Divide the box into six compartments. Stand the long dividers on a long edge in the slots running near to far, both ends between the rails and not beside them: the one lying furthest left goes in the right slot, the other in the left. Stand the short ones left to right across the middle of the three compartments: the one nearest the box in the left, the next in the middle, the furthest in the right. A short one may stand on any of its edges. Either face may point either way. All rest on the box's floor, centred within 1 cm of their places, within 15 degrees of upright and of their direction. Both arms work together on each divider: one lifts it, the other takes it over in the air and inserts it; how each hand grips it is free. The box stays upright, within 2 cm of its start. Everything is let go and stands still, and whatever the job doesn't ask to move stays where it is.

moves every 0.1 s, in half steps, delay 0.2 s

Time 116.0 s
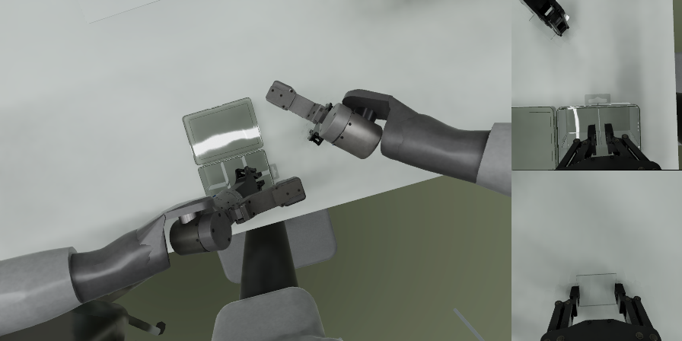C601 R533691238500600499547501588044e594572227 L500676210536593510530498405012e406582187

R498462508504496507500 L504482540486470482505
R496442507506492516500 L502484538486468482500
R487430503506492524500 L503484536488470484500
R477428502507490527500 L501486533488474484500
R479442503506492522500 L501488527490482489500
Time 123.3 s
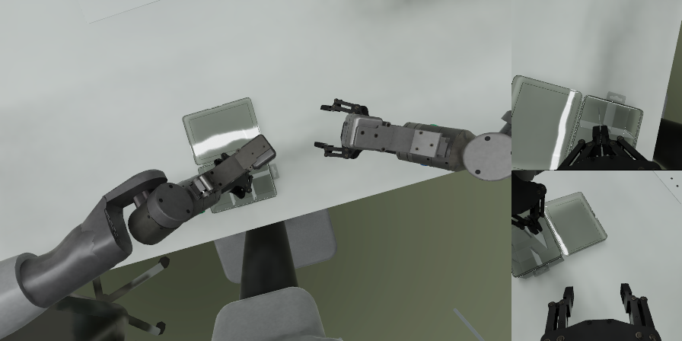C601 R526648239430571510515501599058e626555192 L494665217544590507555479419001e398583179

L483500464510528517500e502458523
L485500471510526515500
L488500476510520511500
L496500484505512505500
L497504489503508505500e508474517
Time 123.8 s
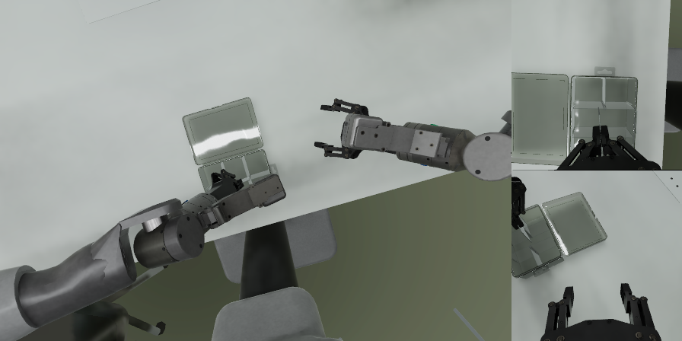C601 R526648239430571510515501599058e626555192 L489665209532594507535495406001e399575183

L496508491503508505500e509472519
L494510490503508505500
L496510491503506503500
L502510494
L503512497e509488513
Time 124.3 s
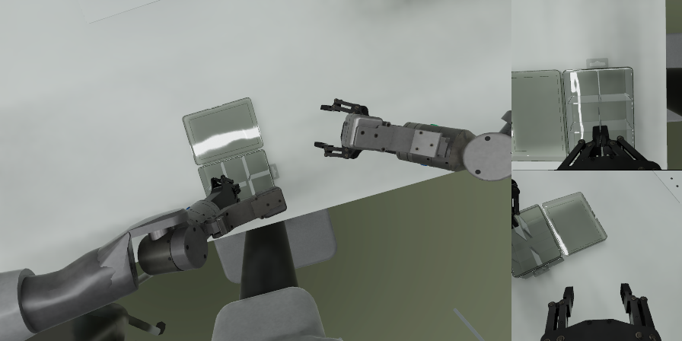C601 R526648239430571510515501599058e626555192 L488667207528596508528499404001e400571185

L502508499e509486513
hold
hold
hold
hold
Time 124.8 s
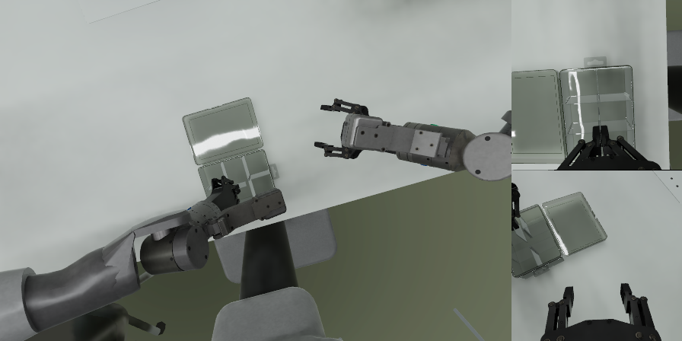C601 R526648239430571510515501599058e626555192 L488668206528596508527500404001e401570187

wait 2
L498508499
L499516498500502500500
L499518496
L499516496
L502510499
L505504497
L509500498e510494511
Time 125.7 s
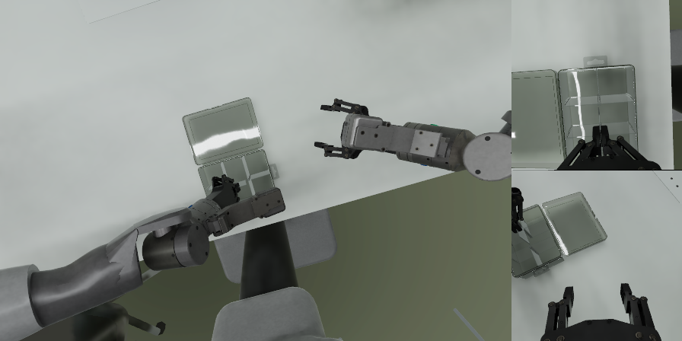C601 R526648239430571510515501599058e626555192 L487671206528596508526500404001e401570187

L508500500e510492511
L503500503
L501500502
L504502501
L504504501
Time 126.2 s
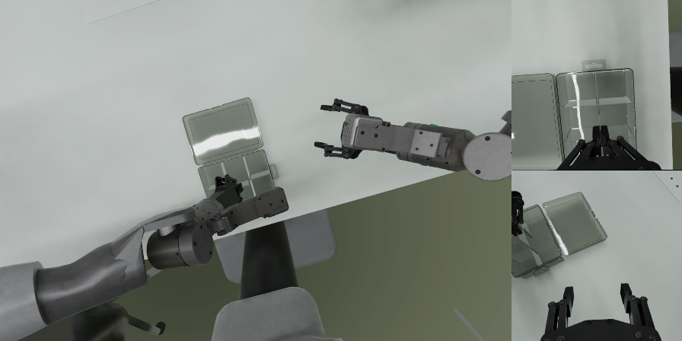C601 R526648239430571510515501599058e626555192 L489672206528596508526500404001e403570189

L504506501
L506506502
L504504499
hold
hold
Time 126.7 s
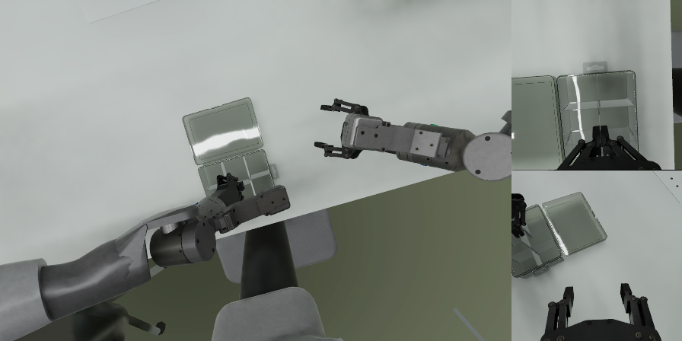C601 R526648239430571510515501599058e626555192 L490673207528596508526500404001e404571189

hold
L499508498
L496514499501500498500
L494520498501500496500
L495520497
L495520495499500496500
L495518497
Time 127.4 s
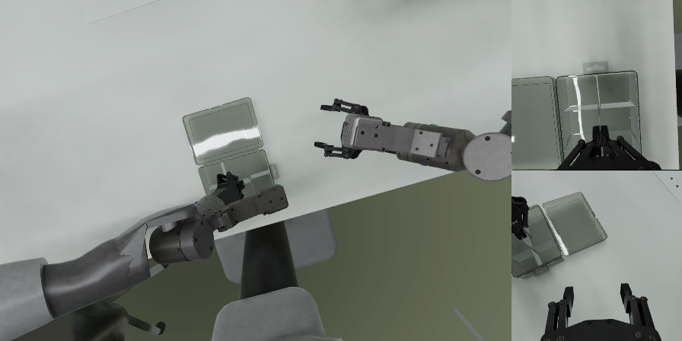C601 R526648239430571510515501599058e626555192 L489675207530595509526501403001e403572188

L493520496499500496500
L497520497
L495520497501498496500
L499516498
L497516497499500498500
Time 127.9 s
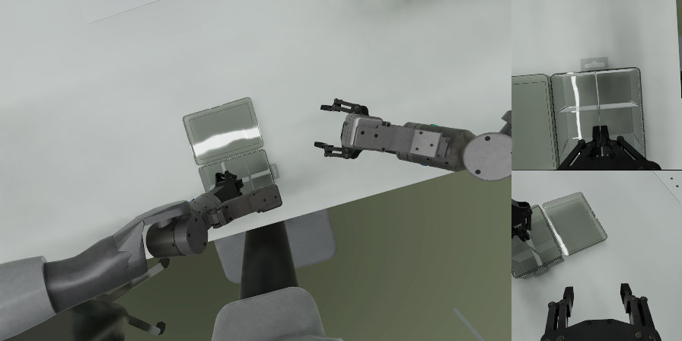C601 R526648239430571510515501599058e626555192 L489680207534594509526500403001e403573187

L500512500501500496500
L501510498
L501508496
L500504500500500500514
L500502500500502500512
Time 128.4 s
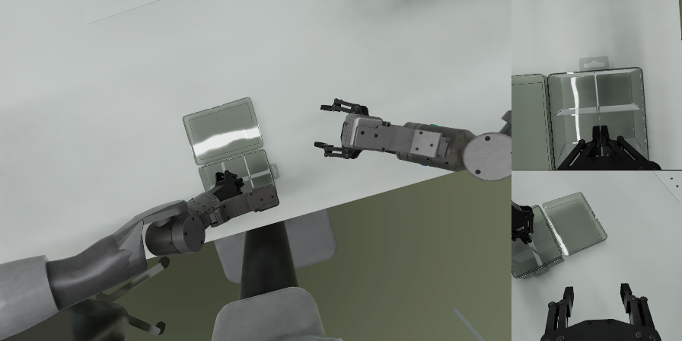C601 R526648239430571510515501599058e626555192 L489683206536593510527500404001e402575186

L500502500500502500509
L500500500
L500496500
L498492499
L499468498
L500448500
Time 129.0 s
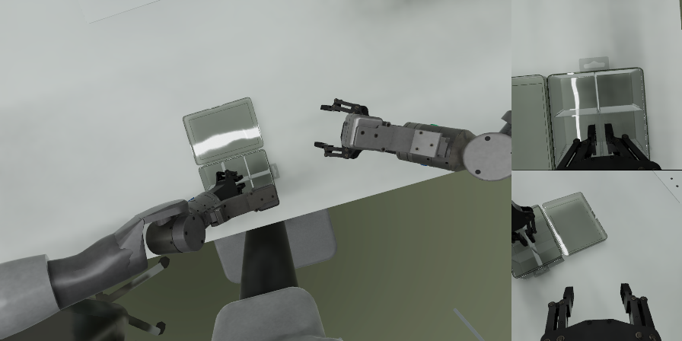C601 R526648239430571510515501599058e626555192 L489683206536593510526501403012e402574186

L479434501500500500540
L455432498500500500540e450458456
L433436495500498500534e438452436
L428440491502498499515
L434452493502500501506
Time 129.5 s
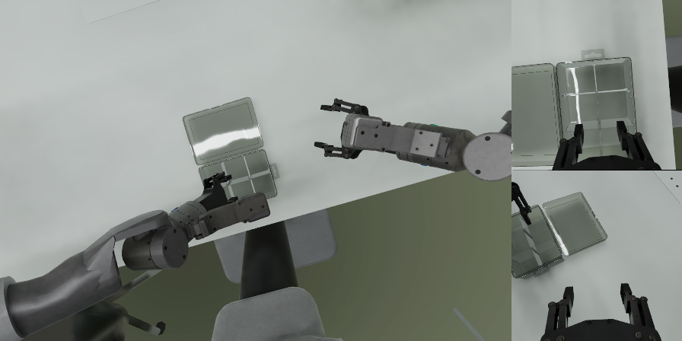C601 R526648239430571510515501599058e626555192 L483670205536593509526499403048e395567181

L446462492
L469480498
L490492499
hold
hold
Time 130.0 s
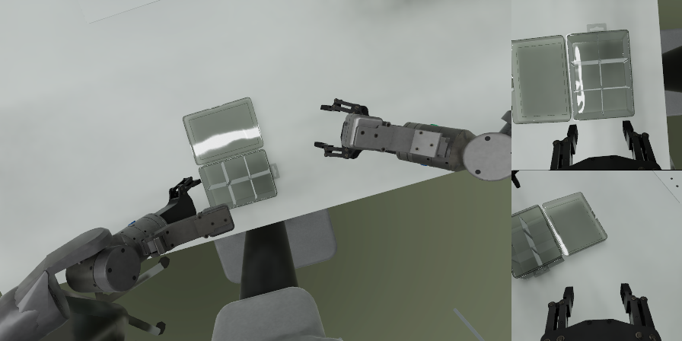C601 R526648239430571510515501599058e626555192 L470661204536593510526500403058e386557168

hold
hold
hold
hold
hold
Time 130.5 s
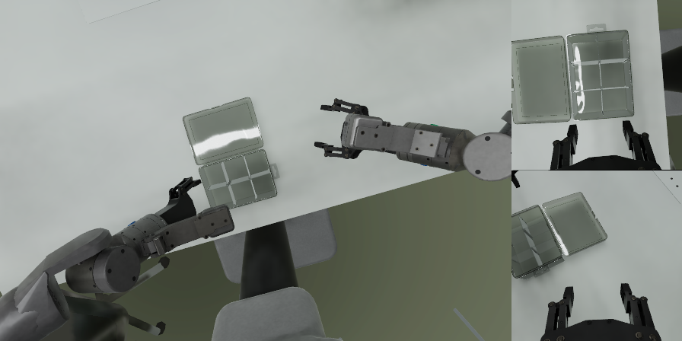C601 R526648239430571510515501599058e626555192 L470661203536593510526500403058e386557168

hold
hold
hold
hold
hold
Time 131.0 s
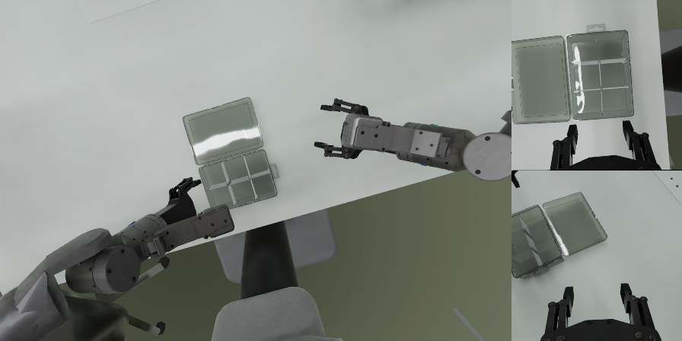C601 R526648239430571510515501599058e626555192 L471661203536593510526500403058e386557168

hold
hold
hold
hold
hold
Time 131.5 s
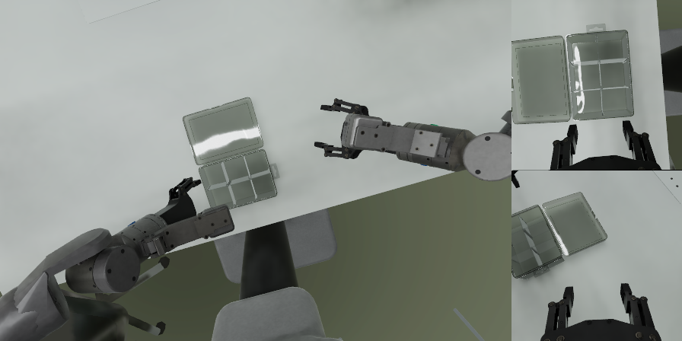C601 R526648239430571510515501599058e626555192 L470661203536593510526500403058e386557168

done
